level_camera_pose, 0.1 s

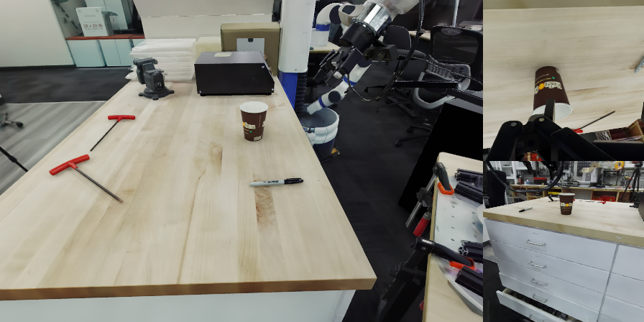R 223 225 718, -60 77 -21, 10 -19 -98, 88. Camera 408, -1 56 83, 100 1 0
R556556429440577479510481402088

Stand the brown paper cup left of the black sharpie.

R550562439435572474523485404088
